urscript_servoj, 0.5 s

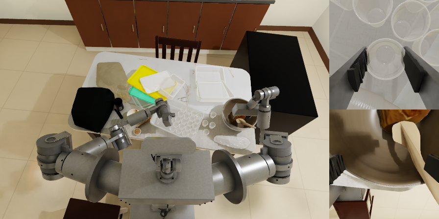R joints 131 -47 -86 -101 37 144 16, 416 -527 171, 0 0 -100, 0 -100 0, 96. L joints 39 105 -36 -50 -34 85 18, 444 -43 51, 2 -28 -96, -100 -9 0, 40. Camera -197 24 1382, 48 -1 -87, 1 -100 2
servoj([2.2783, -0.8246, -1.5065, -1.7648, 0.6438, 2.5076, 0.2793]) # right
rq_move(0) # right
servoj([0.6815, 1.8364, -0.6269, -0.8795, -0.5989, 1.4845, 0.3070]) # left
rq_move(149) # left

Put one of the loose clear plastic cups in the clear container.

servoj([0.6760, 1.8141, -0.5604, -0.8663, -0.6533, 1.4392, 0.2902]) # left
rq_move(129) # left
